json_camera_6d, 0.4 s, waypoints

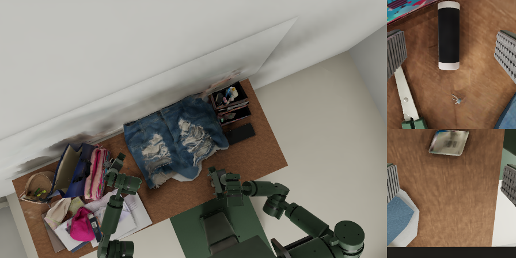R 91 272 1369, -17 27 95, 28 93 -21, 84. L -393 176 1405, -22 -5 97, 53 -84 8, 72. Camera 1458, 0 -10 -100
{"right": {"position": [0.091, 0.272, 1.369], "rotation": [0.944, -0.233, 0.233, 0.284, 0.934, -0.215], "gripper": 0.084}, "left": {"position": [-0.393, 0.176, 1.405], "rotation": [-0.816, -0.537, -0.212, 0.533, -0.842, 0.081], "gripper": 0.072}}

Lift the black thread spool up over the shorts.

{"right": {"position": [0.091, 0.272, 1.369], "rotation": [0.943, -0.238, 0.235, 0.289, 0.933, -0.214], "gripper": 0.085}, "left": {"position": [-0.398, 0.177, 1.423], "rotation": [-0.816, -0.538, -0.212, 0.534, -0.842, 0.082], "gripper": 0.060}}
